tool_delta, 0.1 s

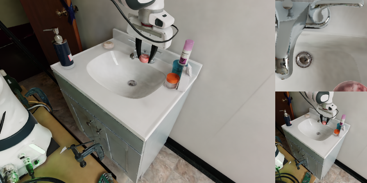R 53 351 562, -1 100 1, 79 2 -61, 50. Camera 453, 4 72 70, 100 -5 0

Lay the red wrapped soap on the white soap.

R505461494497500502459
